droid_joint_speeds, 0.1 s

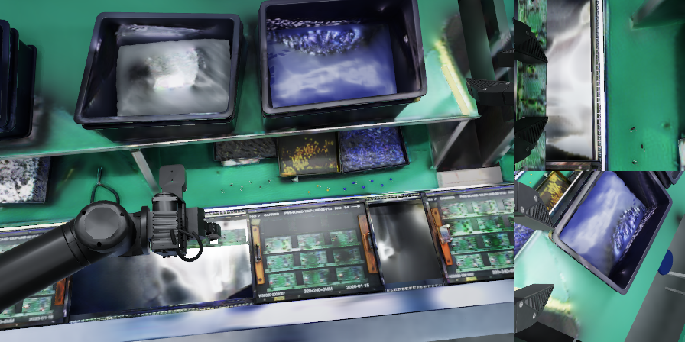R joints 1 -113 -30 -99 -96 60 24, 522 -368 525, 62 30 -72, 54 -83 12, 68. L joints 80 120 73 -122 167 27 76, 360 171 187, 0 1 -100, -1 -100 -1, 66. Camera 217 40 997, 34 -3 -94, -10 -100 0

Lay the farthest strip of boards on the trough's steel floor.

[0.00, 0.00, 0.00, 0.00, 0.00, 0.00, 0.00, 0.37, 0.27, -0.19, -0.20, 0.24, -0.68, 0.20, -0.51, 0.49]
